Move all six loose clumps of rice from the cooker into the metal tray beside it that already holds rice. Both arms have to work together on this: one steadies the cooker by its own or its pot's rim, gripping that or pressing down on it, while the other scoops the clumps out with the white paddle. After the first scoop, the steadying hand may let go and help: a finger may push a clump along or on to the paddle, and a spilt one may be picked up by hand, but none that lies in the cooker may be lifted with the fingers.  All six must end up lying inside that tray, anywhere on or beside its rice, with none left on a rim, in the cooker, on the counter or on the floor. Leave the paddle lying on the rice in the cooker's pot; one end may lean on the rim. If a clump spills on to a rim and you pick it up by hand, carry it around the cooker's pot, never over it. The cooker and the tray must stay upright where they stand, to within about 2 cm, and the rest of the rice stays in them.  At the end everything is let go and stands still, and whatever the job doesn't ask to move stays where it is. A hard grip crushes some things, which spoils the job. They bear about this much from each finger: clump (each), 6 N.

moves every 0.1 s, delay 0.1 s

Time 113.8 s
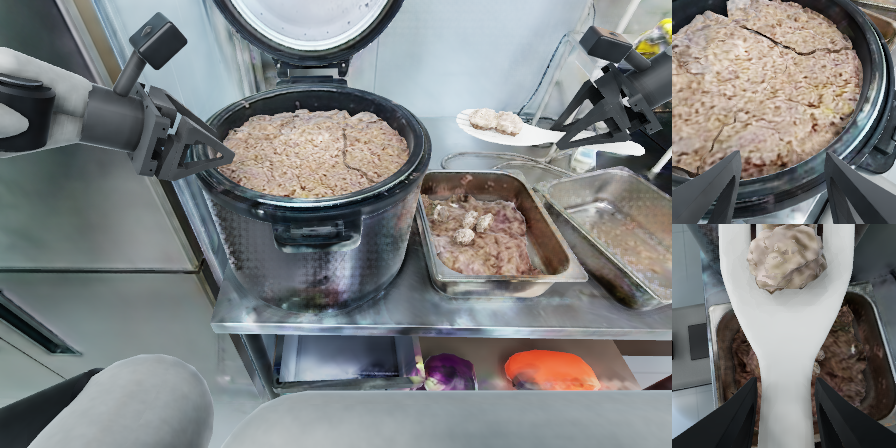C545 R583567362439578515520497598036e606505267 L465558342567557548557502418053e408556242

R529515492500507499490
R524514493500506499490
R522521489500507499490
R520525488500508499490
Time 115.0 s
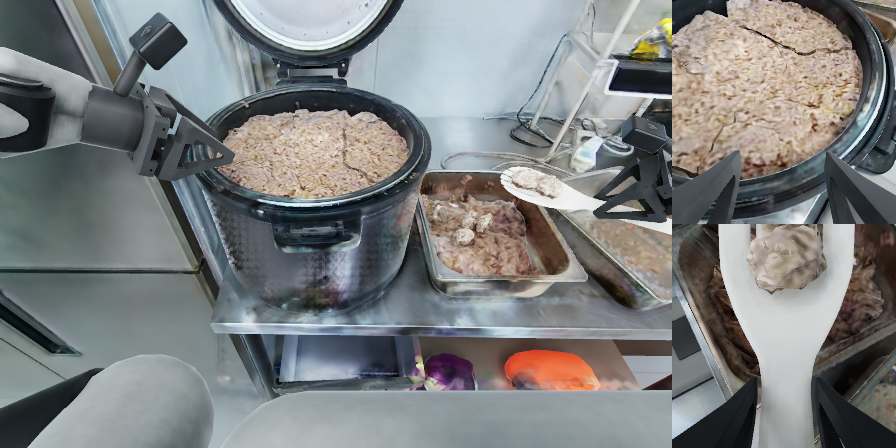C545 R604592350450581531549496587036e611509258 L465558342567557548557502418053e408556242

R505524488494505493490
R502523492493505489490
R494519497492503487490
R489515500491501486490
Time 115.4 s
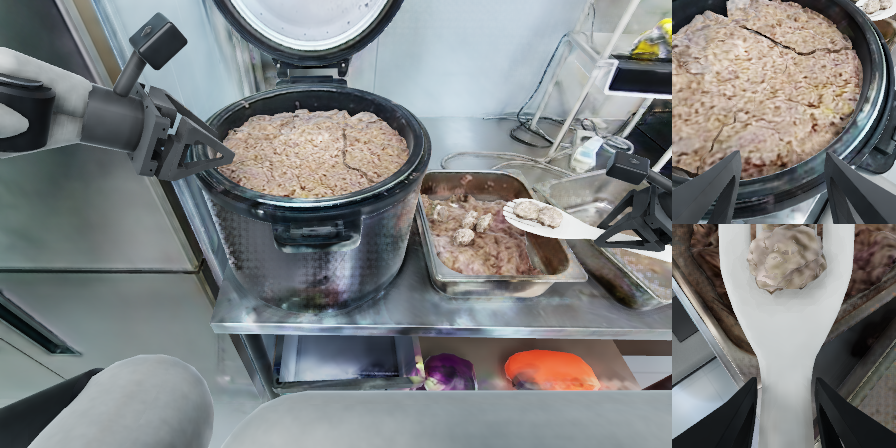C545 R608603344464590527557498582036e611509258 L465558342567557548557502418053e408556242

R489508504490500485490
R489503506490499485490
R488500508490499485490
R487500507490498485490
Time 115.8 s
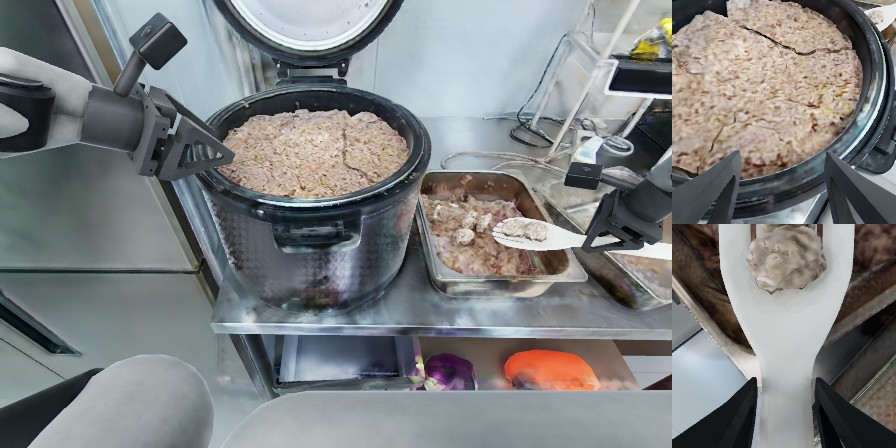C545 R605606345485598513558498581036e607508266 L465558342567557548557502418053e408556242

R486496508489498485490
R487492507489499485490
R489486507489499485490e481498526
R490484506489498485490e479498525
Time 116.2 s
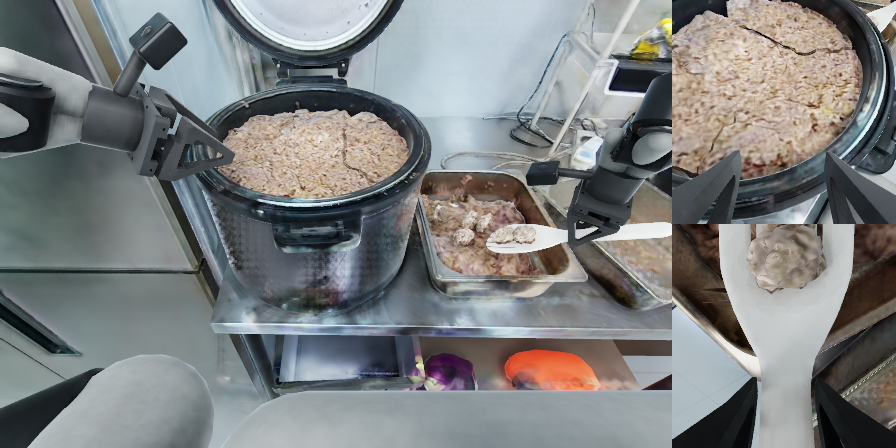C545 R601604347508600497557498582036e600507277 L465558342567557548557502418053e408556242

R497486502492499489490
R503488498494499492490
R514490490496501495490
R519491488
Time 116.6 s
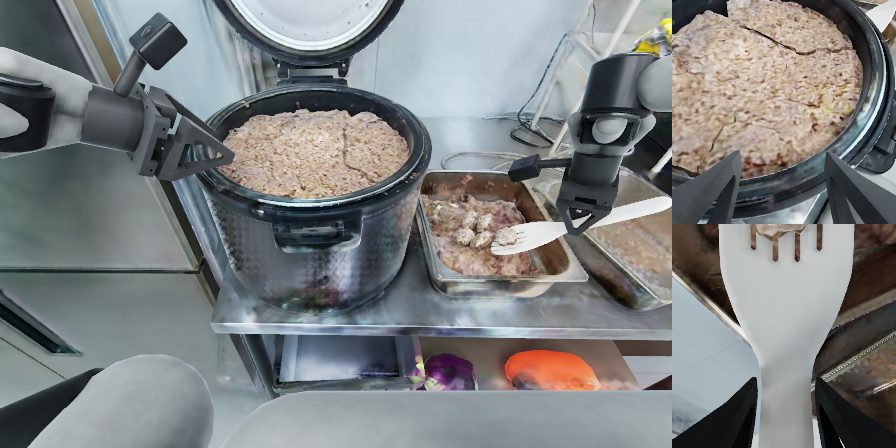C545 R600599348522597487555499583036e595506282 L465558342567557548557502418053e408556242

R517482489502499503490
R514475490504498507490
R511470496507498511490
R508473499508497513490
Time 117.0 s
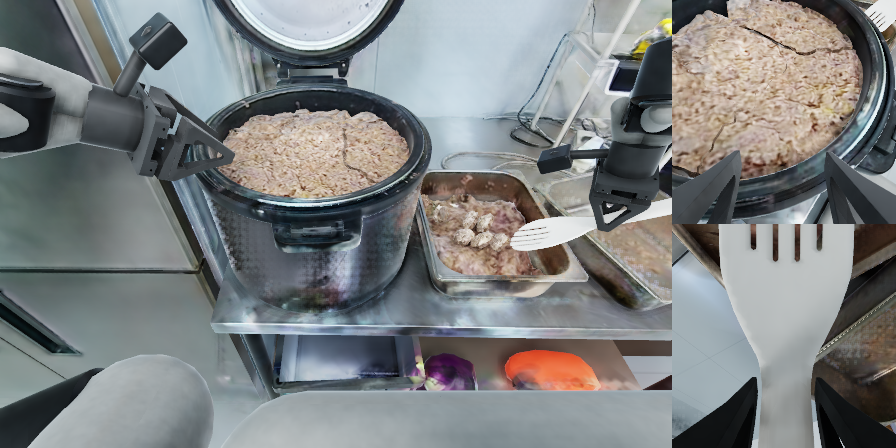C545 R606592344517598491555498584036e598502274 L465558342567557548557502418053e408556242

R504485498505498509490
R500486500505498509490
R495487501505497511490
R498485500506498511490
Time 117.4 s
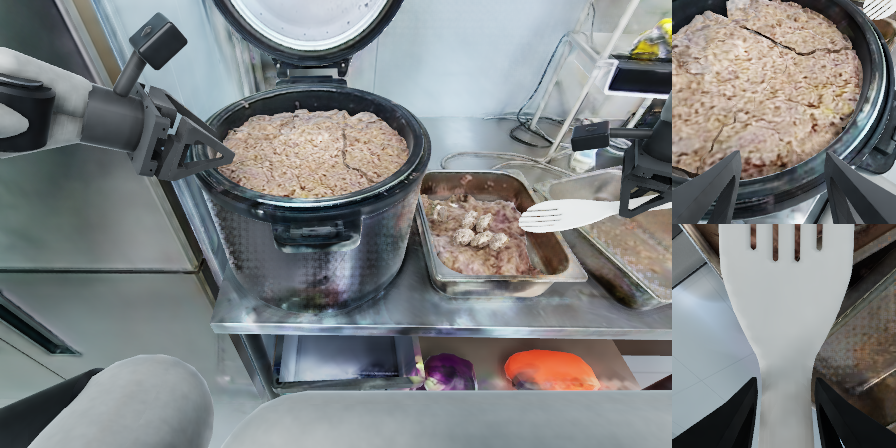C545 R609585345504600500552498585036e602500264 L465558342567557548557502418053e408556242

R500491499503499506490
R498494499502499506490
R495493501503498506490
R498492501503499507490
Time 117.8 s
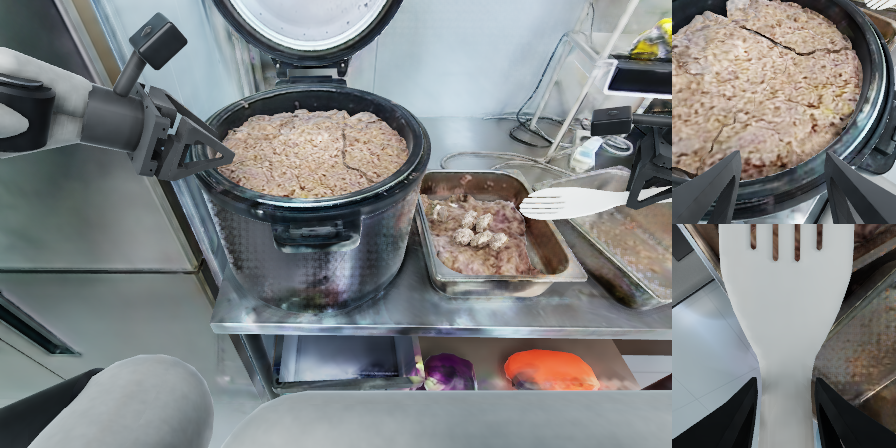C545 R609581345496600506551497586036e604499260 L465558342567557548557502418053e408556242

R499493499503499507490
R498492500503498506490
R500493499503499506490
R499496499501499505490
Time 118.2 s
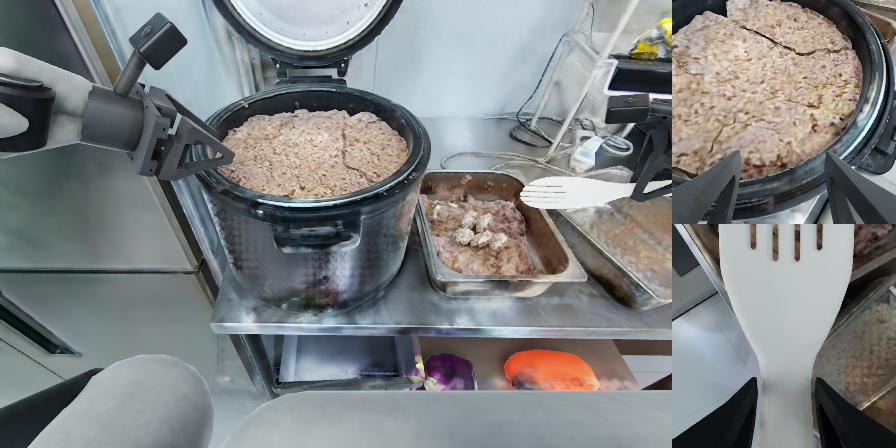C545 R609578346488599511549497587036e605499257 L465558342567557548557502418053e408556242

R499498500
R498499500
R497500500
R497500500
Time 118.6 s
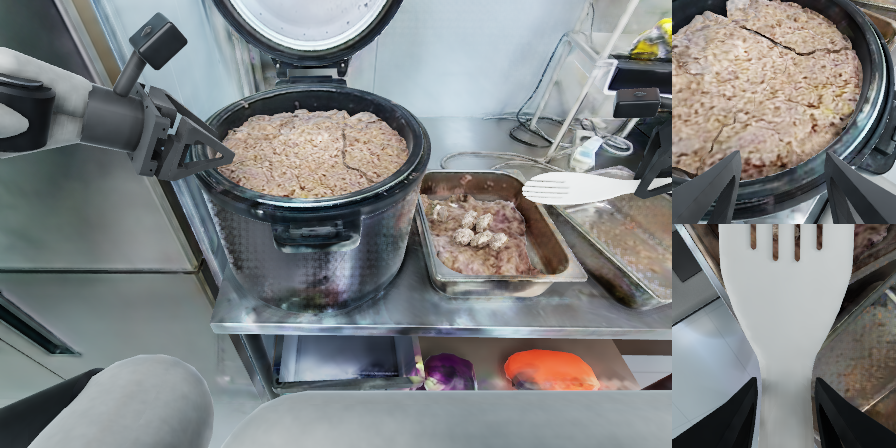C545 R609577346486598512549497587036e605499256 L465558342567557548557502418053e408556242

R498500500
R498500499
hold
hold
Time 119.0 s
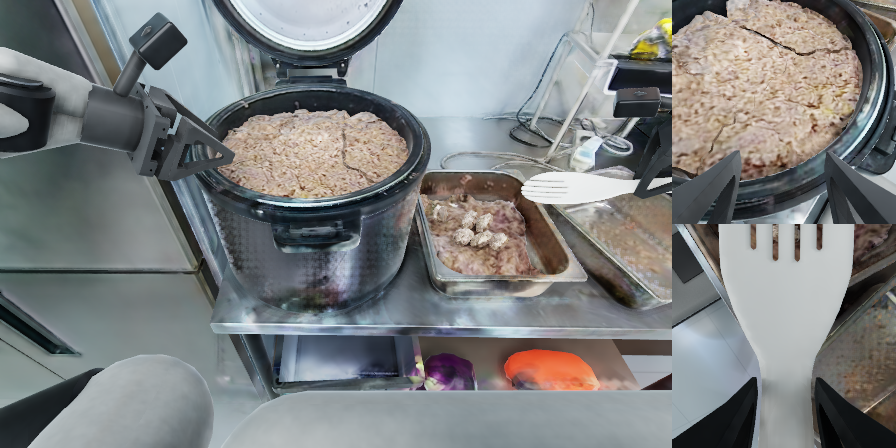C545 R609577346485598512549497587036e605499256 L465558342567557548557502418053e408556242

R485486513502496505490
R470472526504492509490
R463465534505490510490
R461468533504489510490
R466478525503491508490
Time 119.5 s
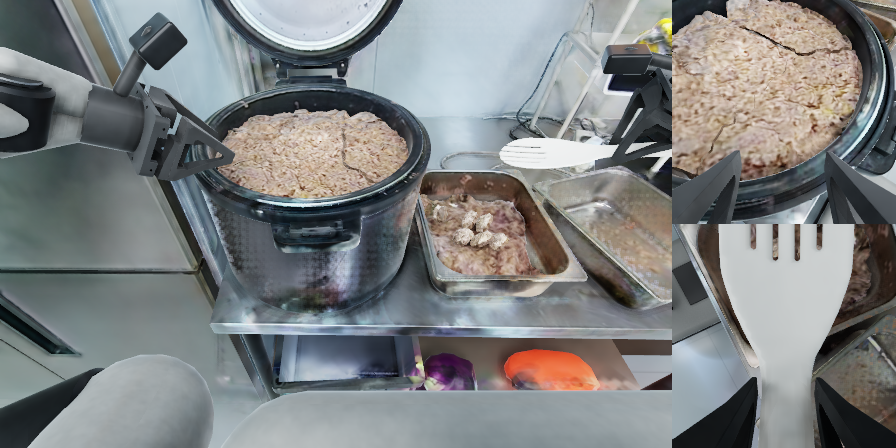C545 R598565356472595515540498592036e604499260 L465558342567557548557502418053e408556242

R470487517501494507490
R472489514501495506490
R470491514502495505490
R466493512502495504490
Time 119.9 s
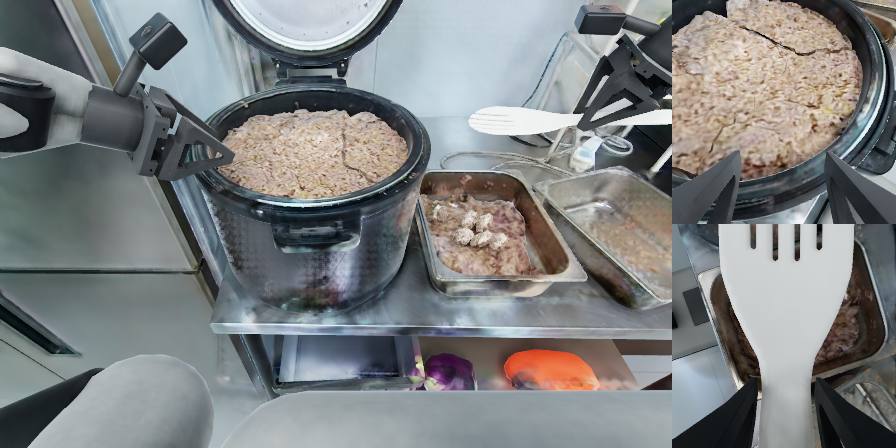C545 R585559363461591514531499595036e602499267 L465558342567557548557502418053e408556242

R466496510501495503490
R465498509501497503490
R463501507501498502490
R462503506501497502490e498504511
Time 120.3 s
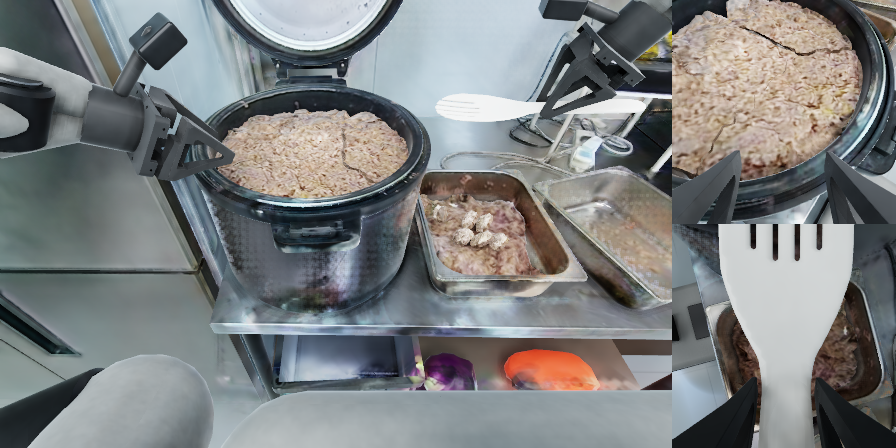C545 R572557367456589513526499597036e600499271 L465558342567557548557502418053e408556242

R475502504e500504508
R478504504
R474506504500500500490
R463506504500498501490
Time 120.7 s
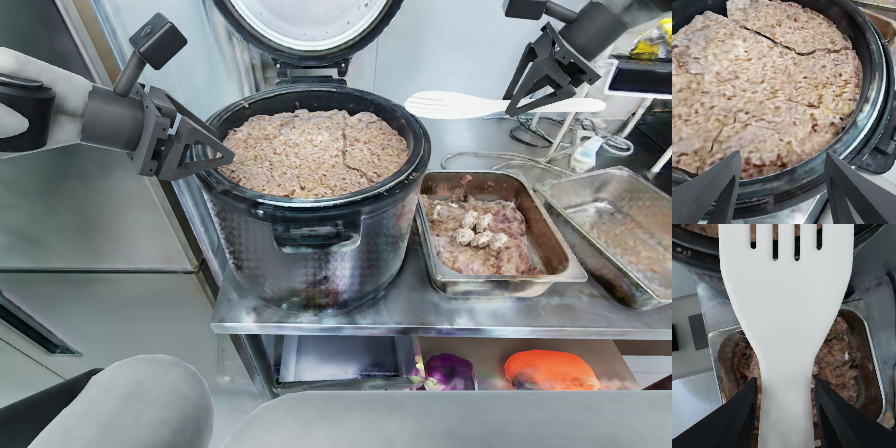C545 R561558368453587513523499597036e599500274 L465558342567557548557502418053e408556242

R472505502
R474502503501498501490
R471502505
R463504504501498501490
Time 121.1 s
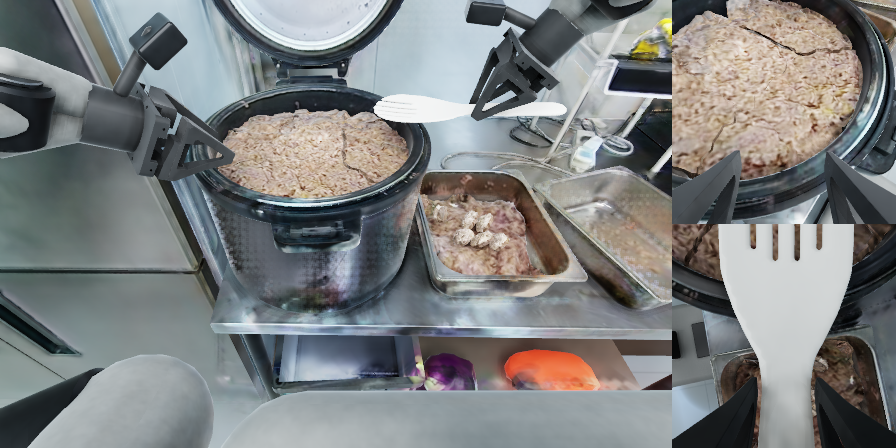C545 R550559370451587511521499598036e596501279 L465558342567557548557502418053e408556242

R470504501
R473503503501498501490
R471503505501500501490
R463504505501499502490e492509517
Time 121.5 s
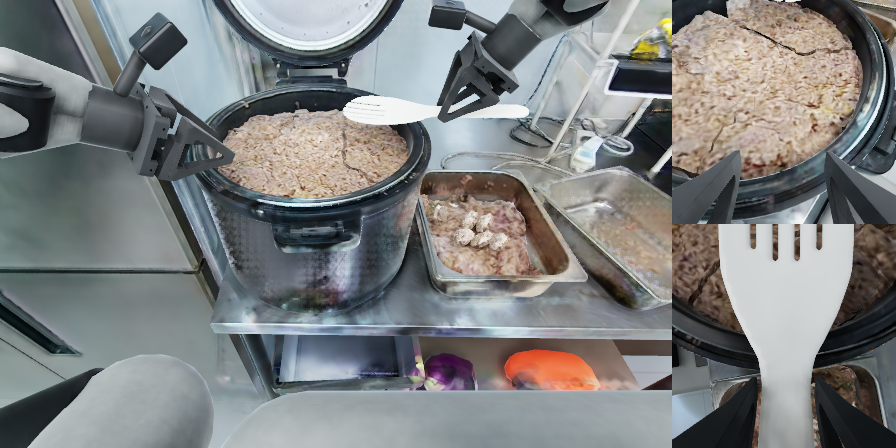C545 R537561370449586510517499599036e593502283 L465558342567557548557502418053e408556242

R473502503e495508513
R477505502500498500490
R474506505501499500490
R464506506501498501490
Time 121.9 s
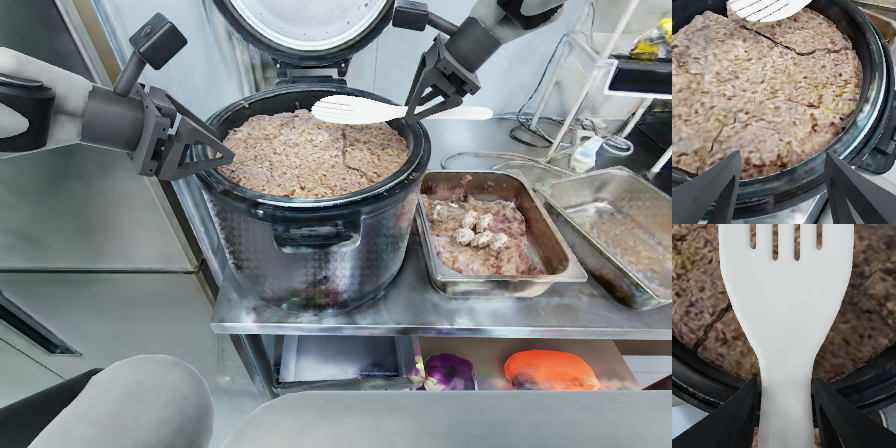C545 R525562371446584508514499599036e590504288 L465558342567557548557502418053e408556242

R475503504
R476503504
R473504506501500500490
R464505505501498502490
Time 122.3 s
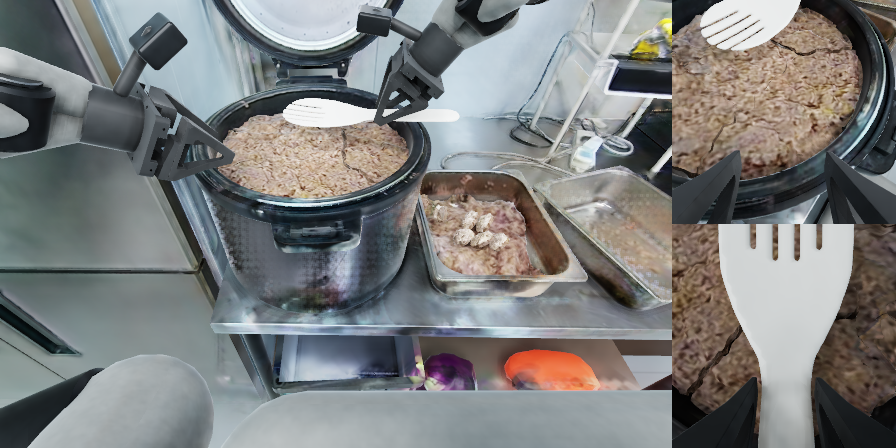C545 R514563373445583507511499599036e585507294 L465558342567557548557502418053e408556242

R463511502
R467515504501500501490
R479511503
R484512502
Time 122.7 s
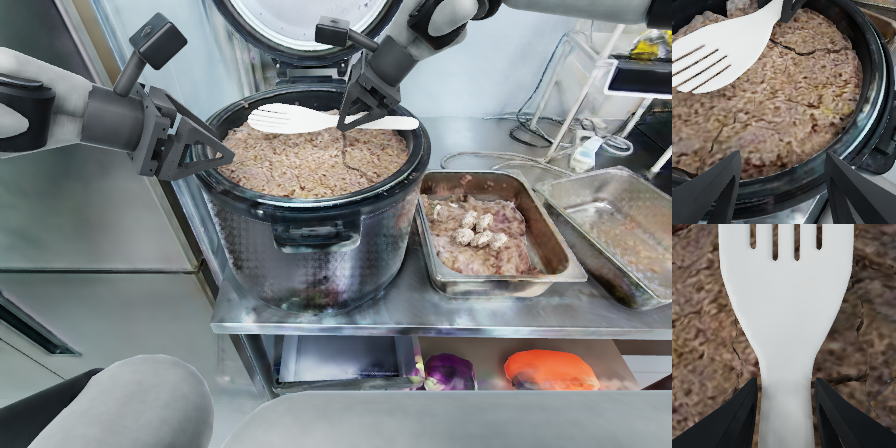C545 R500567373443582506508499600036e578510299 L465558342567557548557502418053e408556242

R486514503501502500490e495514509
R491516503e498514508
R496518500
R500514501
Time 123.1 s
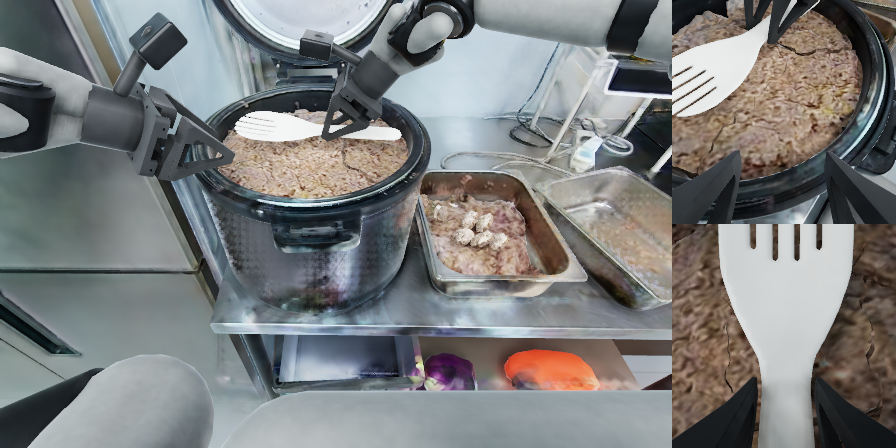C545 R495572374441580506510499600036e576515302 L465558342567557548557502418053e408556242

R501514501
R500509501
R500505501
hold
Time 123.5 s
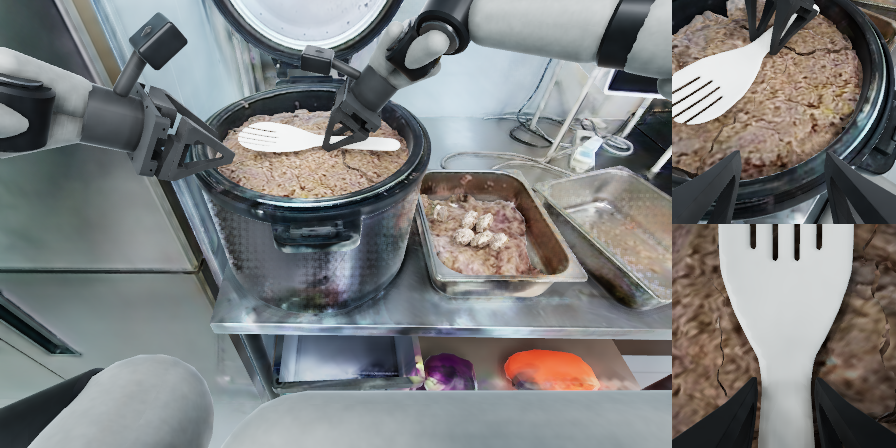C545 R495576374441581506510500599036e576517303 L465558342567557548557502418053e408556242

hold
hold
hold
hold
R500500500501500500514
